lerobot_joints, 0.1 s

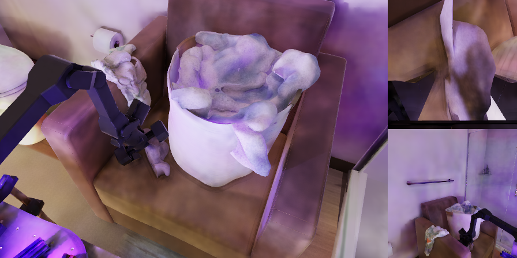R joints -7 167 83 20 4 -56, 462 -70 -278, 42 -12 -90, 66 -64 39, 86. Camera -29 -418 502, 61 23 -76, 35 -94 0
{"j1.pos": -7.1, "j2.pos": 167.2, "j3.pos": 83.5, "j4.pos": 19.5, "j5.pos": 3.8, "j6.pos": -56.2, "grip.pos": 100}

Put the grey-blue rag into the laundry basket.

{"j1.pos": -7.1, "j2.pos": 167.8, "j3.pos": 84.3, "j4.pos": 19.2, "j5.pos": 3.8, "j6.pos": -56.2, "grip.pos": 100}
